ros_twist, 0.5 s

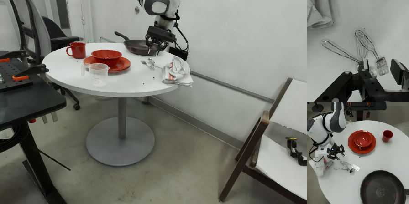R 755 -168 102, 12 33 -94, -58 79 20, 40. Camera 19 -754 353, 69 50 -53, 64 -76 11

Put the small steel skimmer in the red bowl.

twist: {linear: {x: -0.002, y: 0.000, z: -0.058}, angular: {x: 0.01, y: -0.01, z: 0.01}}
gripper: {position: 0.040}
